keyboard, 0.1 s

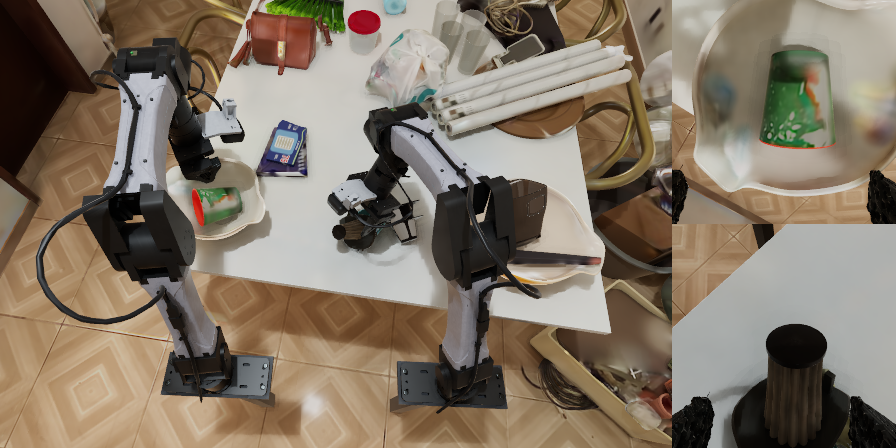R 51 740 392, -39 86 -32, -61 1 79, 66. L -259 651 477, 0 100 8, 43 7 -90, 90. Camera 858, 1 89 46, 100 -1 0

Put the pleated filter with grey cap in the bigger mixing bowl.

R> a2 f5 s2 x1
